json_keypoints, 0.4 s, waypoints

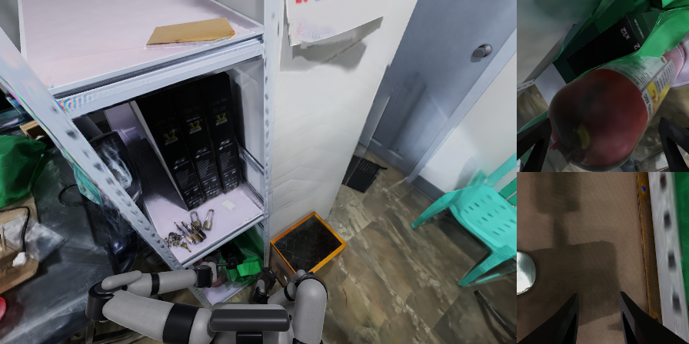R 331 -90 247, 67 -51 -55, 61 79 2, 33. L 302 185 523, 58 2 -82, -82 2 -57, 89. Camera -88 -32 1579, 64 2 -76, 1 -100 -2
{"right": {"points": [250.9, -29.0, 312.9, 314.9, -110.6, 246.8, 347.6, -68.7, 248.1]}, "left": {"points": [233.3, 182.1, 621.0, 257.6, 185.7, 491.6, 346.9, 183.4, 554.3]}}

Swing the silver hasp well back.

{"right": {"points": [257.2, -45.4, 346.0, 265.4, -129.2, 253.0, 328.8, -93.0, 254.6]}}
